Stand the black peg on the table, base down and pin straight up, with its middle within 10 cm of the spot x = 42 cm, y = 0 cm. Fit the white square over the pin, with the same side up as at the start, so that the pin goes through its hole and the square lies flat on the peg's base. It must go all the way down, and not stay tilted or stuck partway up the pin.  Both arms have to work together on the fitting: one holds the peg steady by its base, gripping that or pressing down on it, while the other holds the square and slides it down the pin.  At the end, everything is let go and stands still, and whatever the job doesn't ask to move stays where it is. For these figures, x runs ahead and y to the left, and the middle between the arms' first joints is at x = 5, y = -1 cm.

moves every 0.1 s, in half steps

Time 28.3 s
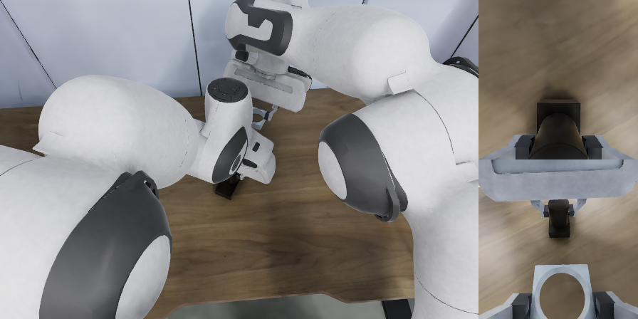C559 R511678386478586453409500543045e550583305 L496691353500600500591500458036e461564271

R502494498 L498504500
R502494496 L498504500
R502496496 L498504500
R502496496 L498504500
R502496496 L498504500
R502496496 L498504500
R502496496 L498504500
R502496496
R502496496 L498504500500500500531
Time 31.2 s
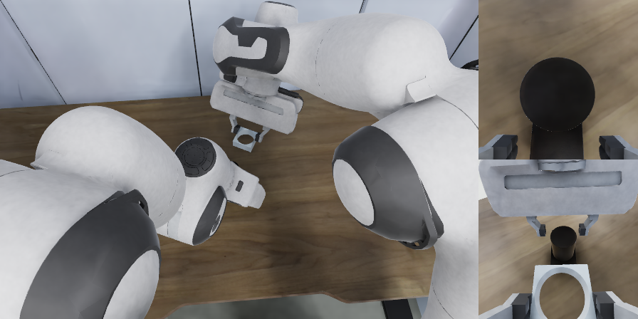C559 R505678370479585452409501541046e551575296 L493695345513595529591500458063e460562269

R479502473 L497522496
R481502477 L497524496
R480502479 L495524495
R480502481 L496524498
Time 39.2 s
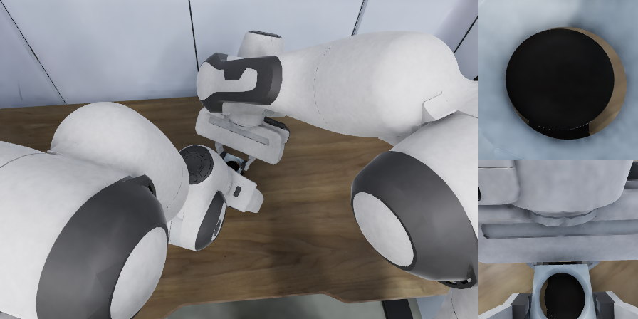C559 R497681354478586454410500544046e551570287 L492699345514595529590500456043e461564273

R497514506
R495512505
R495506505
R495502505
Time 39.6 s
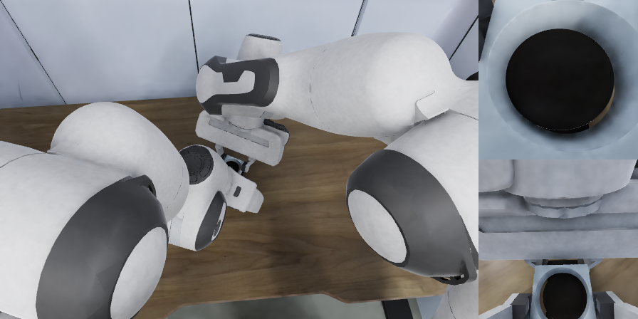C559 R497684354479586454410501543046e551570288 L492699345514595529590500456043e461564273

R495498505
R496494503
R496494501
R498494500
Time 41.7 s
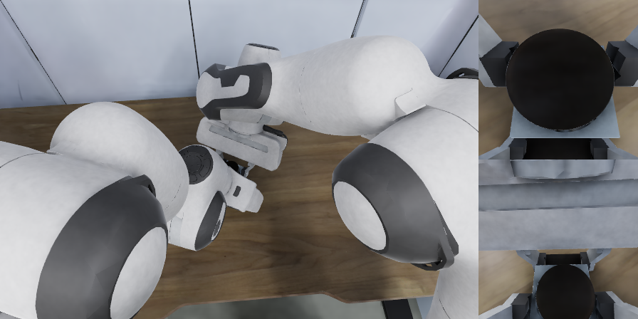C559 R497690354478585452410501543046e549573292 L492699345514595529590500457043e461564273

R498524504
R498524504
R500522504
R499518506
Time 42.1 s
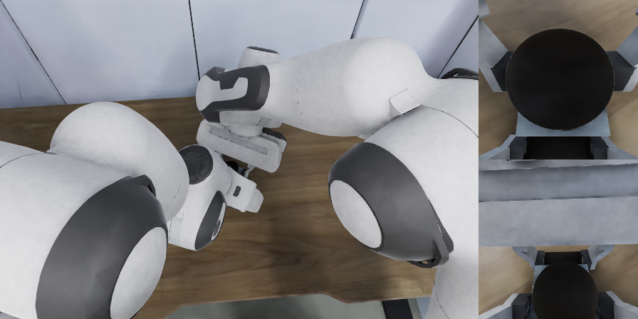C559 R497692354478585452410501543046e548574292 L492699345514595529590500457043e461564273

R499516506
R499512506
R498512504
R498512504
R498512504
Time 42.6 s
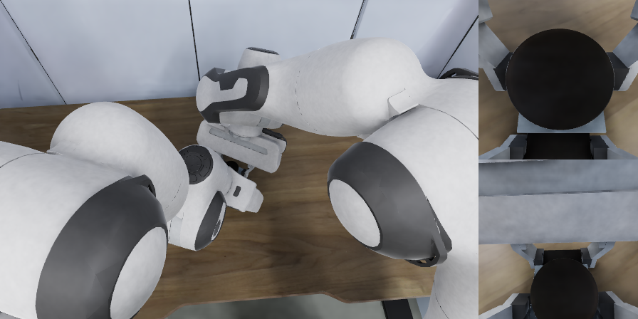C559 R497692354478585452410501543046e548574293 L492699345514595529590500457043e461564273

R500510504
R502506500
R502506500
R502506500
R502506500
R502506498
R502506498
R502504498
R502504500
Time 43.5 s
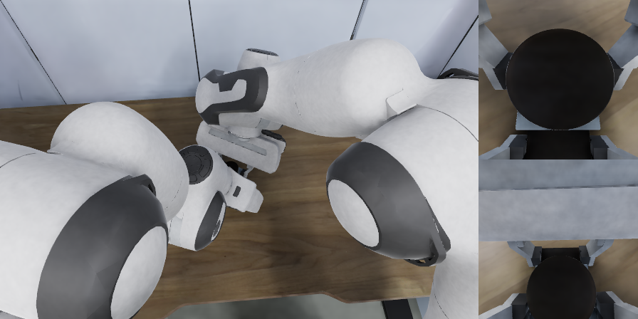C559 R496693354478585453410500543046e548574293 L492699345514595529590500457043e461564273

R502504500
R502504500
R502504500
R502500500500500500533 L502494500500500500536
R500496500500500500533 L500490500500500500536
R500490500500500500526 L498480498500500500529
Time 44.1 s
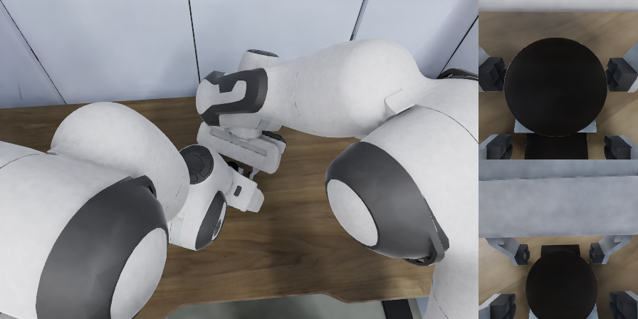C559 R497694355478586454410500543076e547575293 L493698345515594530590500456076e460564272

R500480500498498500505 L495474493498500500507
R501458504 L490456487
R505440511 L480442481
R508414517 L471430476495500505500
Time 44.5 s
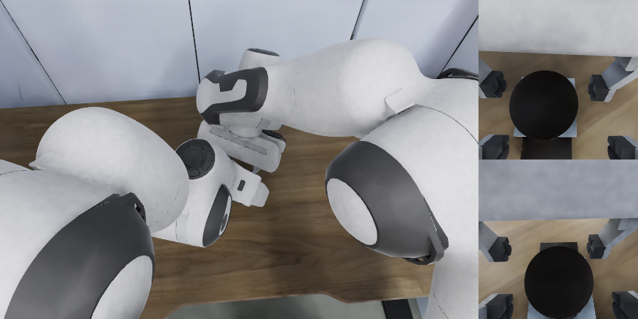C559 R497694356478586454410500543077e548575293 L495693346517594530591497458077e459562268

R512392520 L465422472497504508500
R518380520 L467420470497506508500
R522376519 L470420468499506506500
R523396513497498494500 L473438471499504506500
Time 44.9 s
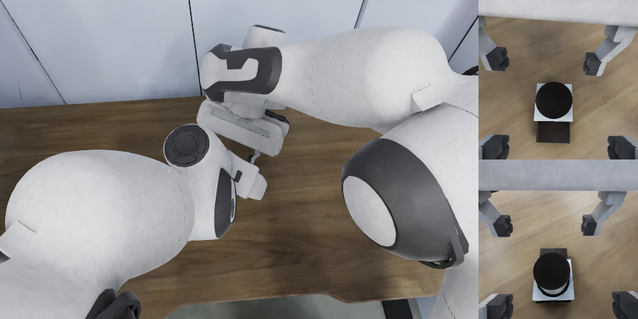C559 R497683360475585455410496543077e551572291 L493682344516594530591498459077e461558252

R521416507497498492500 L477456473497504506500
R518442498497498492500 L476480479497504506500e494498451
R517458492495498489500 L478496483496504503500e493498477
R515466490495498489500 L482506486496504503500
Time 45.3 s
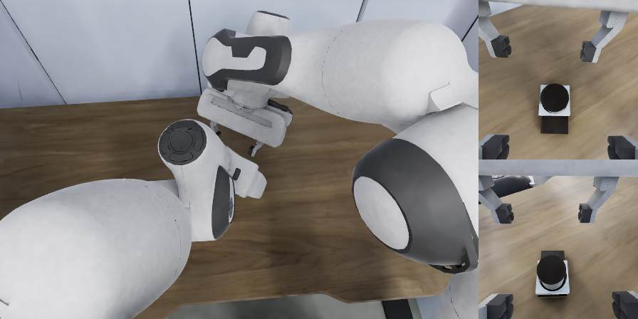C559 R497676362474585455410495544077e553571290 L492675342516594532591499458077e461558242

R515468490495496489500 L483512488494504503500
R515468490495496489500 L483510490494504503500
R515468492495496489500 L483510490496504503500
R511470493497498494500 L485508492496504503500
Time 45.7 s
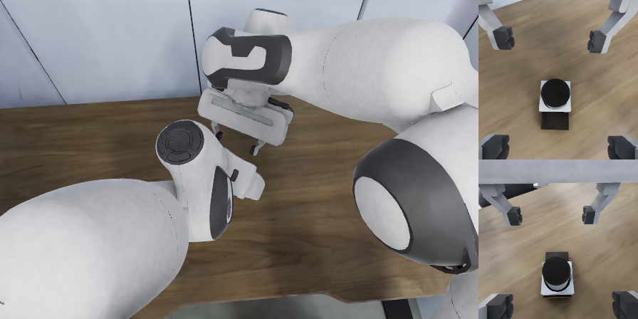C559 R499674361477585453410499543077e553570290 L491676341515594530591498458077e461558242

R509476495 L489504495498504504500
R505488495 L494502497
R503498494
R499504496 L498498502
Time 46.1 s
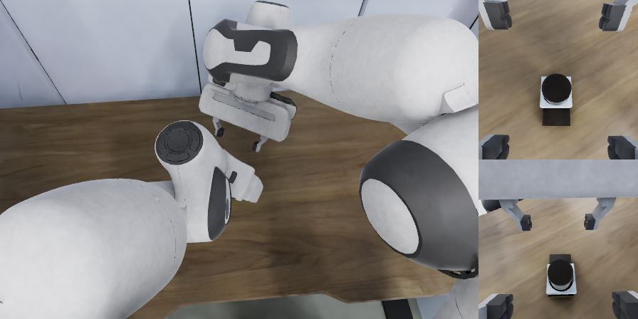C559 R500671361477585453410500543077e554570288 L490676341515595529590499457077e461558242

R499508496 L496498501
R499508496 L496498501
R499506496 L496498501
R500506498
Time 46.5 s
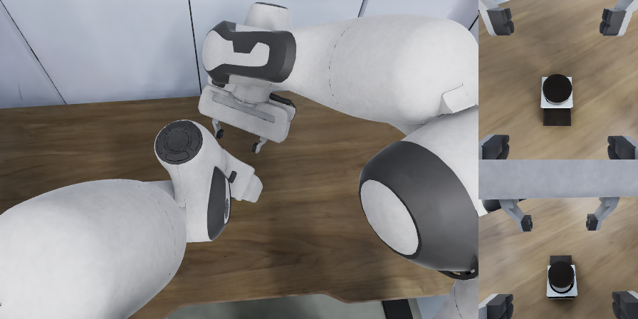C559 R499672360478585453409500542077e554570288 L490676341515595529590499457077e461558241

R500504500
hold
R500502504
R498502504
R498502504
R498502504
R498502504
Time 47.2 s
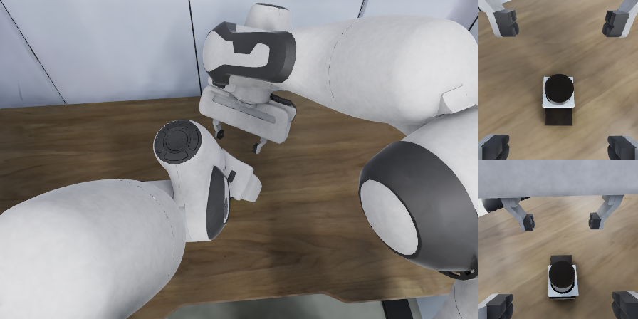C559 R500672360478585453410500543077e554570288 L490676341515595529590499457077e461558241

hold
hold
hold
hold
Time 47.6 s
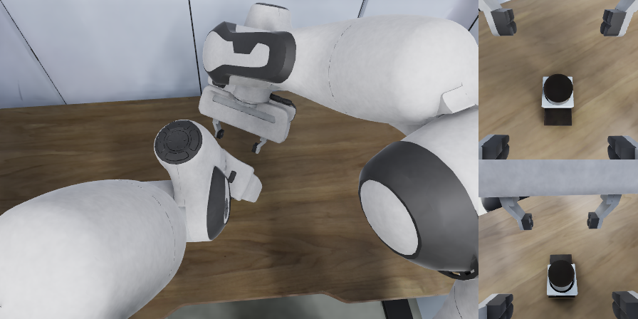C559 R500672361478586453410500543077e554570288 L490676341514595529590499456077e461558241

hold
hold
hold
hold
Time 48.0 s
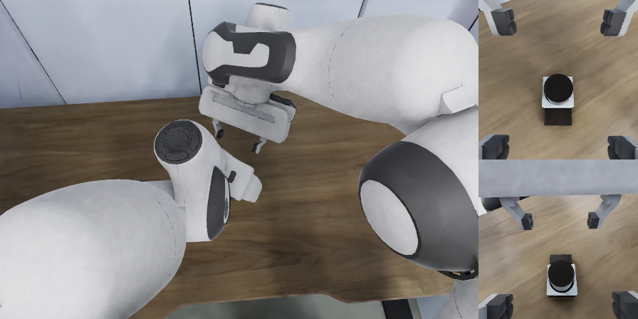C559 R500672361478586453410500543077e554570288 L490676341514595529590499457077e461558241

hold
hold
hold
hold
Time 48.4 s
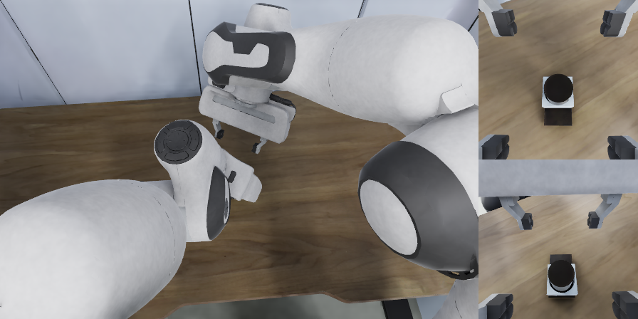C559 R500672361478586453410500543077e554570288 L490676341514595529590499457077e461558241

hold
hold
hold
hold
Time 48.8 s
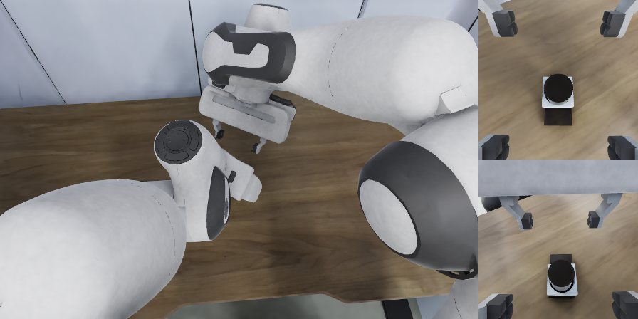C559 R500672361478585453410500543077e554570288 L490676341514595529590499457077e461558241

done
